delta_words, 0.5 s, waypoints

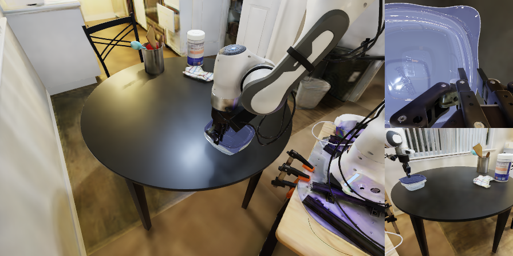R 108 553 515, 0 100 -1, -70 0 -71, 17. Camera 631, 1 69 72, 100 -2 0

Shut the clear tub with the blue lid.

R right 1 up 1 away 1 cw 1 close 17
